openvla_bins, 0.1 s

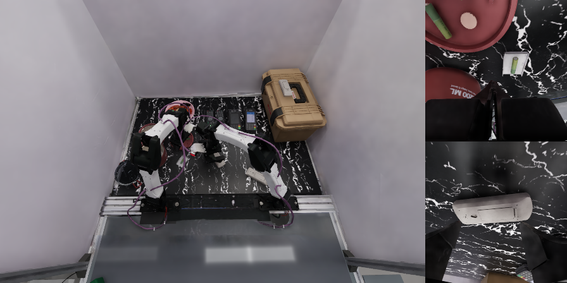R 20 73 1001, -10 60 80, -35 -77 53, 92. L -196 41 998, -2 53 85, 86 44 -26, 0. Camera 952, 0 -50 -86

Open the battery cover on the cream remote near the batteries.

128 129 130 128 128 129 255 128 128 128 128 128 128 0
